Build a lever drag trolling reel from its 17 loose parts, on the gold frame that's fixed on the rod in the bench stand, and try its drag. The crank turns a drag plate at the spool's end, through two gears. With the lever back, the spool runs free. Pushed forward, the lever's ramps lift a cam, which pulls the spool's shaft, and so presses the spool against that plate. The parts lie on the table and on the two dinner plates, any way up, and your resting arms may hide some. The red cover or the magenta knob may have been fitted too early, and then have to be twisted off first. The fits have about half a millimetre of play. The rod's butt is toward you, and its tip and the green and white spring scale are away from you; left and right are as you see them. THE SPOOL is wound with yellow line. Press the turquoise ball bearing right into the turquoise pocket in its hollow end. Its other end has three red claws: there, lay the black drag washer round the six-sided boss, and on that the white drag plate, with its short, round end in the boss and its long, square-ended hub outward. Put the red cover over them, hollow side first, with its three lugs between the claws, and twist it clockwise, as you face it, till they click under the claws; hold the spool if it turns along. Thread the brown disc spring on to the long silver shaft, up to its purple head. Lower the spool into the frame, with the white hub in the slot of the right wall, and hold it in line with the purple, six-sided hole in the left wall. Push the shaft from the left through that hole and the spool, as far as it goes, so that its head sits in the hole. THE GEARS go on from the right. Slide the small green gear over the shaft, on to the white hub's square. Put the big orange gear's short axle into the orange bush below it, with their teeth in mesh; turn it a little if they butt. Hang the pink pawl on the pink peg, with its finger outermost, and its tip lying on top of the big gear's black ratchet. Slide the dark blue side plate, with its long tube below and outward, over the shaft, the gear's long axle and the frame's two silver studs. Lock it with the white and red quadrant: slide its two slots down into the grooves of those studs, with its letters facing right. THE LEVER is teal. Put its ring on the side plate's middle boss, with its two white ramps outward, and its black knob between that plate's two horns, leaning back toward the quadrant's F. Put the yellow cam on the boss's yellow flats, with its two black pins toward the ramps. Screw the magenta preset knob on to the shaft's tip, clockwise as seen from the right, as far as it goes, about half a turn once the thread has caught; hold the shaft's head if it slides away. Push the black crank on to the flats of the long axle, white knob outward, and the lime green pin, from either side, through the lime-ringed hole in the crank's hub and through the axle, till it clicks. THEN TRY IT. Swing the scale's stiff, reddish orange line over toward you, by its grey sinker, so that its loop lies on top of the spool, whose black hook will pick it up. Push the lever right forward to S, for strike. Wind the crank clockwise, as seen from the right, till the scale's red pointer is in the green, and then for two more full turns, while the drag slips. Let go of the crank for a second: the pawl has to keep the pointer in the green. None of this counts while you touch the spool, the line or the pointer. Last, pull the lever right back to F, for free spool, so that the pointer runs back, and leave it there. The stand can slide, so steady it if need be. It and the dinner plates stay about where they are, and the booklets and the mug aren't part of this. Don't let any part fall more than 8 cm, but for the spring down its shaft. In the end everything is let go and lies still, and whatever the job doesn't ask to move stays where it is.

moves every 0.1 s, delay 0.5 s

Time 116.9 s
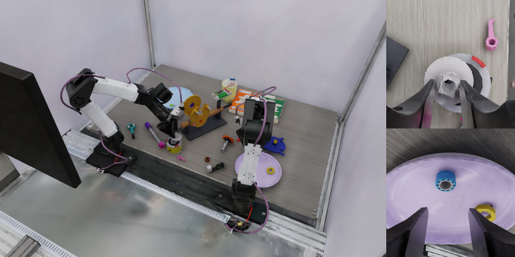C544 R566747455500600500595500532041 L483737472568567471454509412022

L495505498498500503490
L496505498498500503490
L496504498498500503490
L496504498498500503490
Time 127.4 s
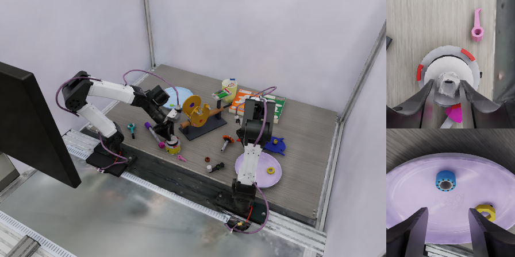C544 R566747455500600500595500532041 L479738470567568470454506411022

hold
hold
hold
hold
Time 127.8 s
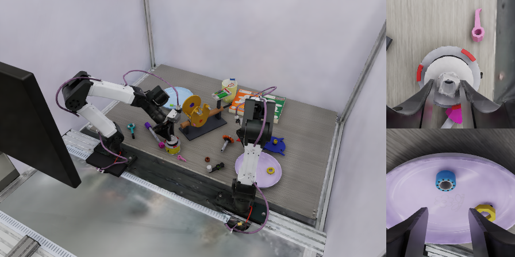C544 R566747455500600500595500532041 L480738470567568470454506411022

L500502499
L500502499
L500503499
L500503500
L500503500
hold
L500502500
hold
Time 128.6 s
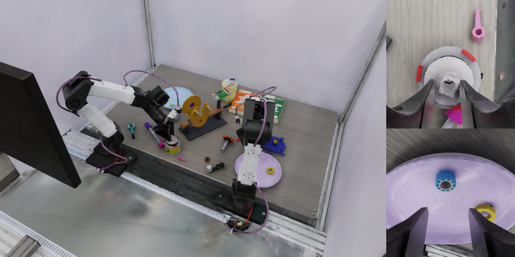C544 R566747455500600500595500532041 L480738470567568470454506411022

L500502500
L500502500
L500503499
L500503499
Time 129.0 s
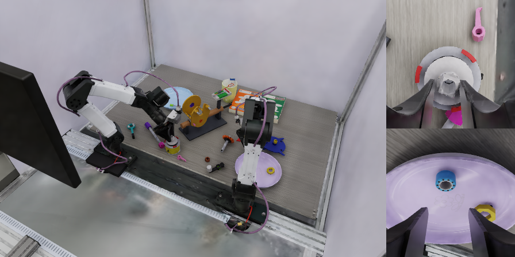C544 R566747455500600500595500532041 L480739470567568470454506411022

L500502499
L500502500
L499502500
L499502500
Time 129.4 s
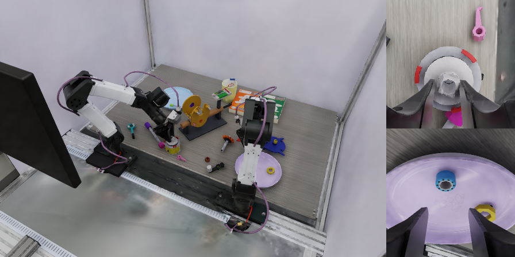C544 R566747455500600500595500532041 L480740470567568470454506411022

L499502500
L499502499
L499502499
L499502499
L500501500
L500500500
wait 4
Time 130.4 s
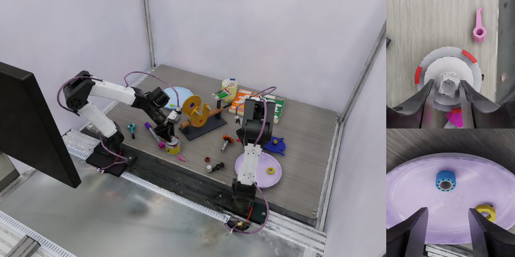C544 R566747455500600500595500532041 L480740470567568470454506411022

L500500500500500500520
L500500500500500500520
L500500500500500500518
hold
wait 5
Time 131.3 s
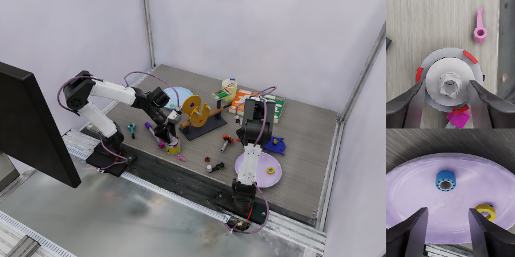C544 R566747455500600500595500532041 L480740470568567470454507411040

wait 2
R500500500500494500500 L485496503499501503500
R500500500500488500500 L471492506499502506500
R500500500500488500500 L471492504499503506500
R500500499500486500500 L472489514499499506500
R499500498500485500500 L478485521500496505500
R499500498500485500500 L481482528500493503500
R498500497500484500500 L481485532500491504500
R496499498501483500500 L480490534500490507500
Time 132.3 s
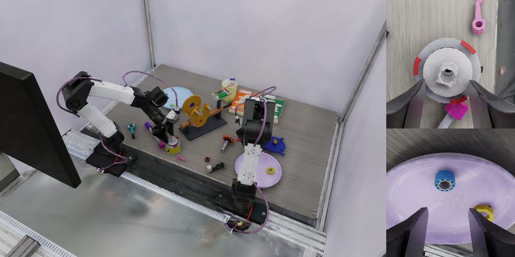C544 R566747455500600500593500536041 L474740472564571471456504410040

R496498498501485500500 L483493529499491507500
R496498498501483499500 L483495533500489509537
R496498499501482500500 L482496537500487511537
R496499498501485500500 L487495531501490508526
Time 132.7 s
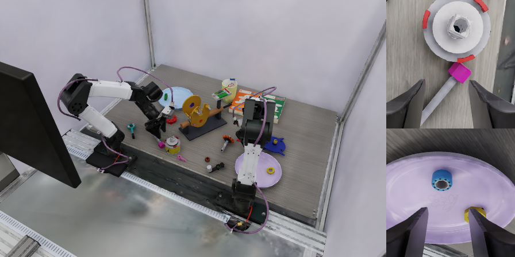C544 R567748455499600500589501546041 L467738480562575477464501407040

R497499499501489500500 L488496533501488510500
R497499499501493500500 L487497533501487511500
R497499500501495500500 L488498539501483514500
R497499499501496500500 L489498543500479515500
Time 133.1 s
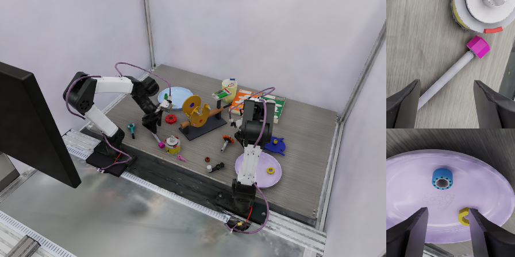C544 R566748454499600500582501557041 L462739489557580482476496403075

R497499499501496500500 L492499539500478515500
R497499500501497500500 L494498538499477516500
R498500501 L498498535499477516500
L501498534499476516500
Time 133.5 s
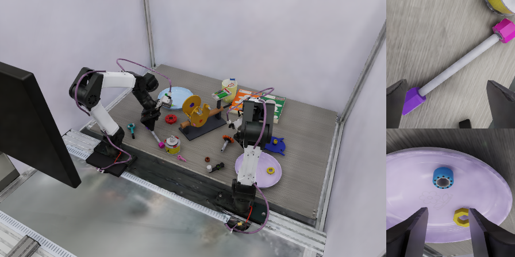C544 R566747454499600500578501562041 L459740498550586489489494401077

L506498530499476516500
L508498526499476516500
L514498522499476517500
L517498520499476517500
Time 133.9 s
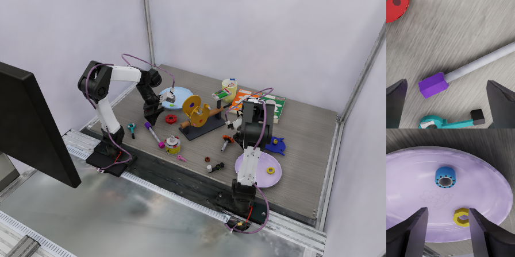C544 R566747454499600501576500565041 L458742509538592496508492401077

L521498519500478516500
L522498517500481514500
L519497513500484511500
L516496509500487509500
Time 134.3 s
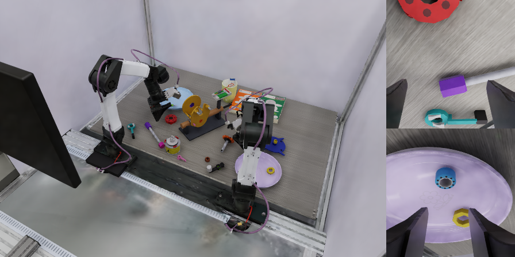C544 R566747454499600501576500565041 L461743517526597500526493404077

L513495506501489507500
L511495505501491506500
L510495505501492506500
L509495505501493505500
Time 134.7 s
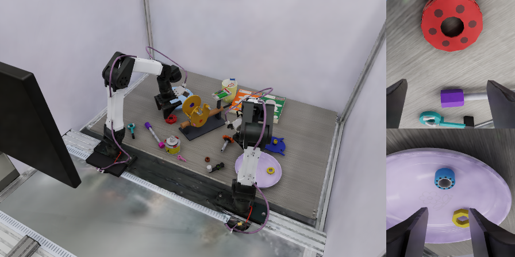C544 R566747454500600501576500565041 L471745523511599503544498410077

L509495505501494505500
L508496505501495504500
L508495505501495504500
L506496504501496503500
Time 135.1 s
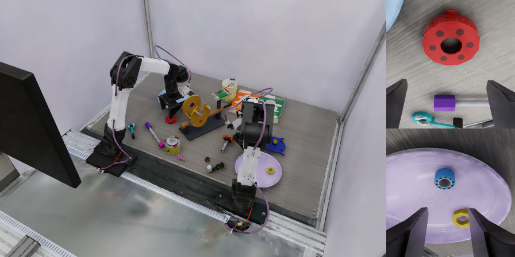C544 R566747454500600501576500565041 L475746524505600503550500414077

L504495504501496503500
L502495503501497502500
L501494503501498502500
L501494503
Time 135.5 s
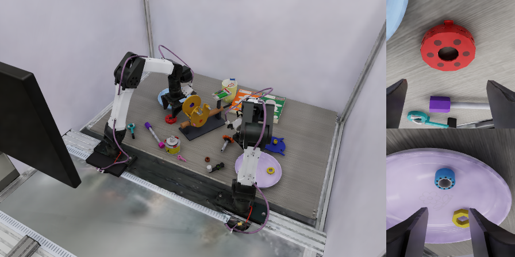C544 R566747454499600501576500565041 L478746525502600504553502415077

L501494503
L501495504
L502496503
L500498501
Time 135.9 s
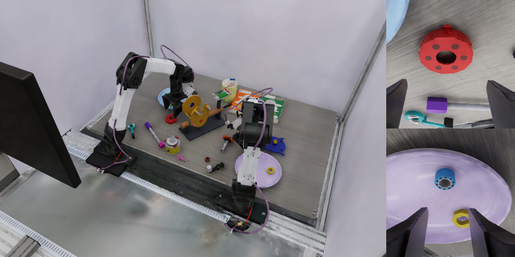C544 R566747454499600501576500565041 L478746525501600503555502416077

hold
R500508503501499500500
R500515505
R500520507503499500500
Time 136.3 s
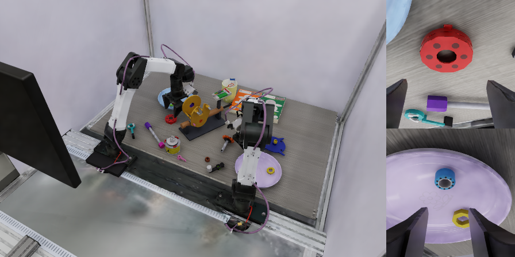C544 R566747454499600501576500565041 L479745526501600504555503417077

R500516508
R500513507503499500500
R500510506502499500500
R499511503
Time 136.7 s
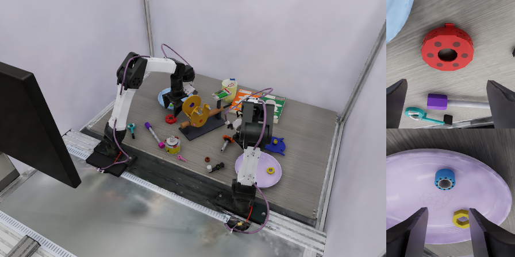C544 R566749454499600501576500565041 L479745526500600504556504417077

R499511500499499500500
R499511500
R499510500499499500500
R499510500
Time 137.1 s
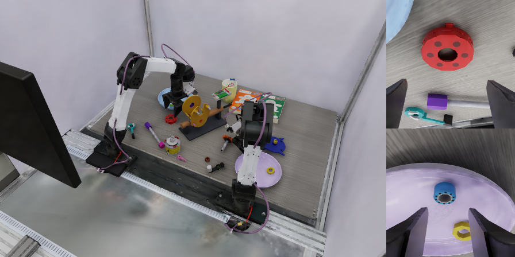C544 R565753455499600502576499565041 L479745526500600504556504417077

R499506501
R500504502
R500502502
R500502502
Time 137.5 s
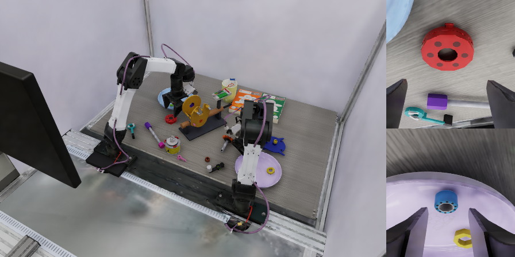C544 R565756454499600501576500565041 L479745526500600504556504417077

hold
hold
R500501501499499500500
R500501501
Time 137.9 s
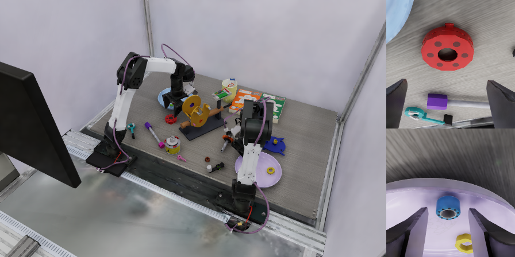C544 R565757454499600501576500565041 L479745526500600504556504417077

hold
hold
R501499502
R501499502
